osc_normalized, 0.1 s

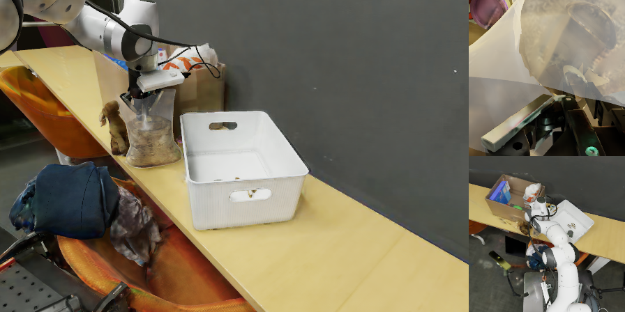R 756 231 151, 5 21 -98, -98 22 0, 20. Camera 172 -446 549, 73 42 -54, 52 -85 5

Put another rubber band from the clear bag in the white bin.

[-0.006, -0.027, 0.109, 0.000, 0.000, 0.000, 1.00]
